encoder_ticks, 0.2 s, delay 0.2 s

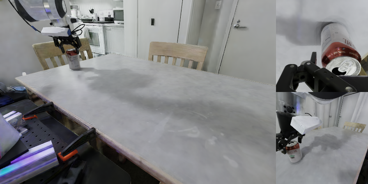R joints 35 30 6 -115 -13 159 20, 500 443 99, 19 14 -97, -51 86 2, 88. Camera 26 -421 308, 71 53 -47, 60 -80 0
2444,2391,2121,743,1895,3862,2272,88

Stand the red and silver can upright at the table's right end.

2480,2422,2082,765,1871,3877,2324,88
